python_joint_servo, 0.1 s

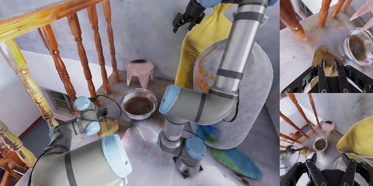R joints 46 -100 42 -50 -69 -43, 373 -354 722, 48 3 -88, 3 -100 -2, 87. L joints -85 -78 -134 -38 74 -5, 442 131 169, 37 -26 -89, 6 -95 31, 39. Camera -278 136 997, 69 -28 -67, -37 -93 0
right.servo_j([0.798, -1.754, 0.727, -0.866, -1.212, -0.747])
right.gripper.move(0.087)
left.servo_j([-1.488, -1.369, -2.346, -0.655, 1.287, -0.093])
left.gripper.move(0.039)

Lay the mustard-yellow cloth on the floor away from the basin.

left.servo_j([-1.467, -1.384, -2.367, -0.637, 1.279, -0.056])
left.gripper.move(0.002)
